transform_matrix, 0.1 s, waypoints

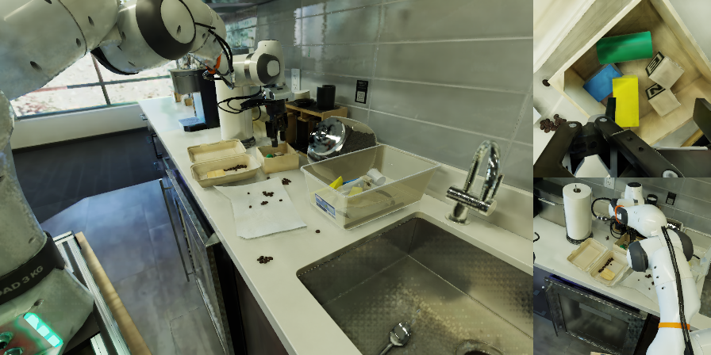R 764 201 256, 2 -6 -100, 94 33 0, 73. Camera 82 -448 593, 61 65 -46, 71 -70 -6
matrix: -0.327 0.945 0.017 0.764 0.943 0.327 -0.065 0.201 -0.067 -0.005 -0.998 0.256; gripper: 0.073

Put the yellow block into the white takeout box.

matrix: -0.322 0.947 0.019 0.758 0.944 0.322 -0.066 0.197 -0.069 -0.003 -0.998 0.252; gripper: 0.058
